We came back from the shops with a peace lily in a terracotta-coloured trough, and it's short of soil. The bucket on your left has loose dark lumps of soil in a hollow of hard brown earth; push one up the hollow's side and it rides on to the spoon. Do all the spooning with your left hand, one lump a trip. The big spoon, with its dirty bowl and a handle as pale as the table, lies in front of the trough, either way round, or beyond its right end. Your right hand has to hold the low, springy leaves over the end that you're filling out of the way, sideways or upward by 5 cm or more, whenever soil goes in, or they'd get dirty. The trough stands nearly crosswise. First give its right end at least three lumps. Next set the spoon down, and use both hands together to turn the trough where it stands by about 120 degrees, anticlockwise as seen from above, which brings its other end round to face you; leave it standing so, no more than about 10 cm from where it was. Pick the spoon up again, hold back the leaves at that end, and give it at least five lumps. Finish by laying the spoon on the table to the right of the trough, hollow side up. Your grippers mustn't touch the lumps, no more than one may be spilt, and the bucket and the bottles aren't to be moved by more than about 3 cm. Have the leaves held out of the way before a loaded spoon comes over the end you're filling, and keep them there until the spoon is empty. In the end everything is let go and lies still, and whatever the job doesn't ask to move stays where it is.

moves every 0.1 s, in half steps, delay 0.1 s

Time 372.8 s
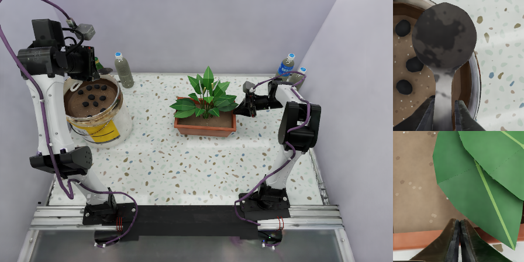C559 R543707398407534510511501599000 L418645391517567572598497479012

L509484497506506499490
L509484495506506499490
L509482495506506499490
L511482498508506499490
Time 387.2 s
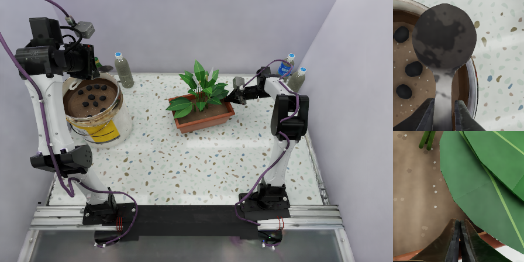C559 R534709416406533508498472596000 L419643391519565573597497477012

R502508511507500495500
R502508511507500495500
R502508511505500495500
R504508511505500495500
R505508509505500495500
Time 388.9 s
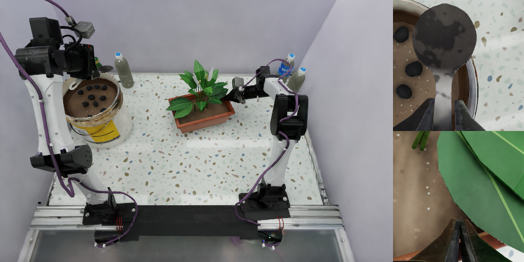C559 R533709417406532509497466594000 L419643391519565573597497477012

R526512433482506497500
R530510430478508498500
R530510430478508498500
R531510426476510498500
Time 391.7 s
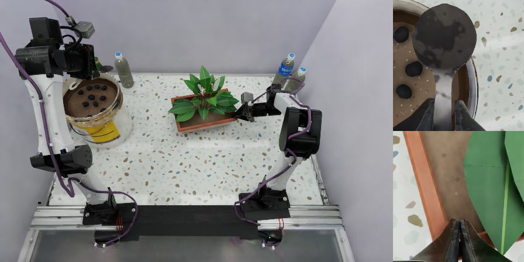C559 R541710394407534511505480598000 L419643391519565573597497477012

hold
hold
R497498506
R499498506
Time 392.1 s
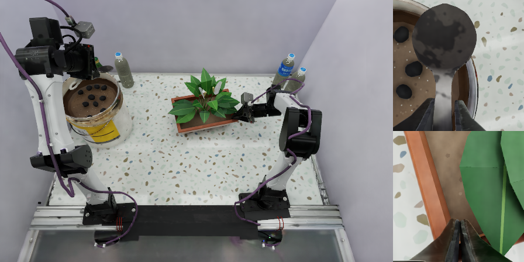C559 R541710393407535510505483598000 L419643391519565573597497477012

R499498506
R499498506
R499498506
R499498506
R499498506
R499498506
R499498506
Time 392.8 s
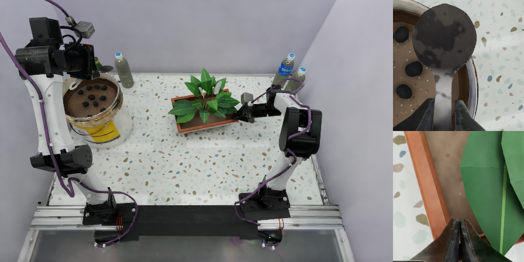C559 R541710393407535510504482598000 L419643391519565573597497477012

R499498506
R499498504
R499498504
hold
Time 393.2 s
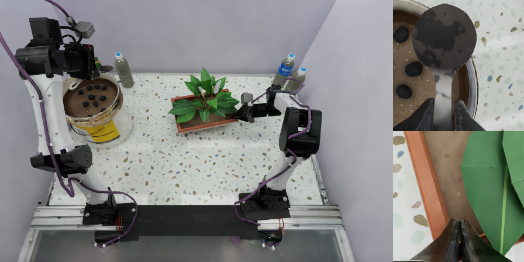C559 R541710393407534511504481598000 L419643391519565573597497477012

hold
hold
hold
hold
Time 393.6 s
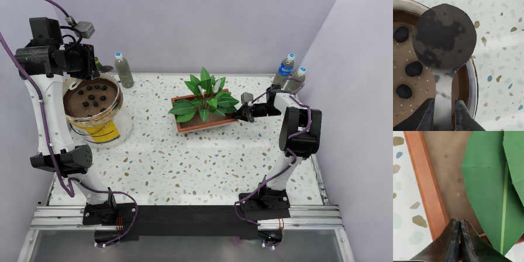C559 R541710394406534511504481598000 L419643391519565573597497477012

hold
R500498502
R499494504
R498492510
R496492511
R494492513500498498500
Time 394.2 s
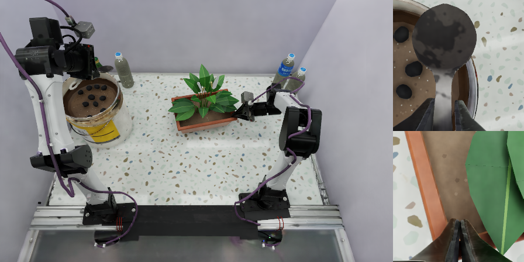C559 R541709395406534511504479598000 L419643391519565573597497477012

R494496513
R492492521502498498500
R491488529506496499500
R490486537510496500500
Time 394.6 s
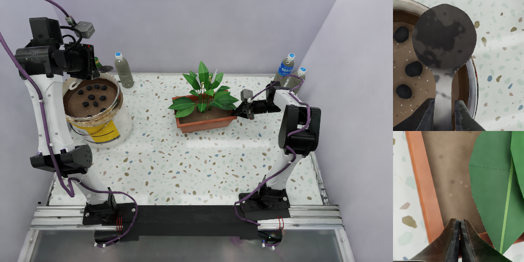C559 R541709397407535510504481598000 L419643391519565573597497477012

R491484541512494500500
R489486543514494500500
R488486545516494501500
R486488544516494501500
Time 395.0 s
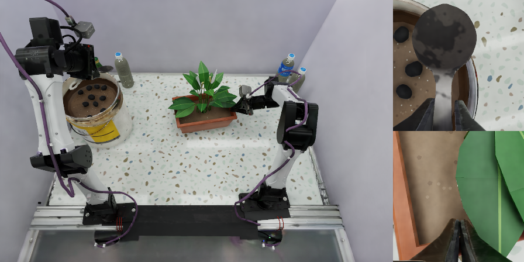C559 R540709403407535509502479598000 L419643391519565573597497477012

R486488548518492501500
R486488548518492501500
R486488548518492501500
R487490538516494501500
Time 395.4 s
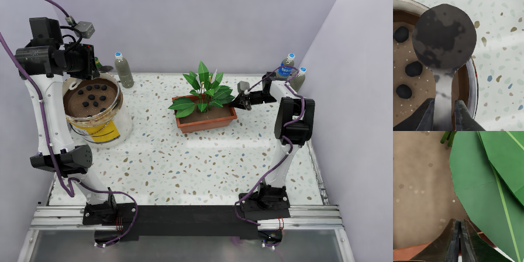C559 R539709409407535508499476597000 L419643391519565573597497477012

R488490533514496500500
R492496525512496500500
R492500523512496500500
R492502521512498502500
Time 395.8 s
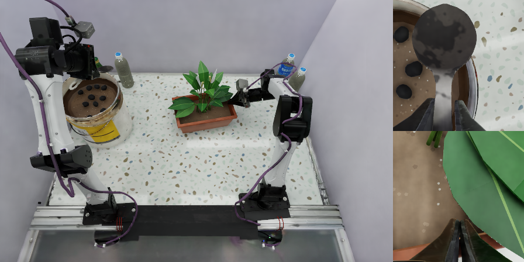C559 R538709412407535508498474596000 L419643391519565573597497477012

R493508517510498500500
R495508515510498500500
R496508513510498500500
R496508511506500499500
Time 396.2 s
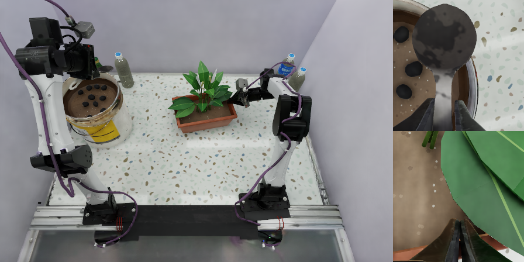C559 R538709413406534508498473596000 L419643391519565573597497477012

R496508511
R496508513502500500514
R498506514500502500506
R498506514494502499507
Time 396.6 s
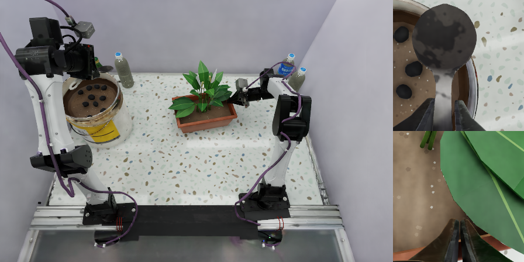C559 R537709414406534508498472596005 L419643391519565573597497477012

R500508510488504498500
R500506512488504498508
R502506513486504498507
R502506513482504499514
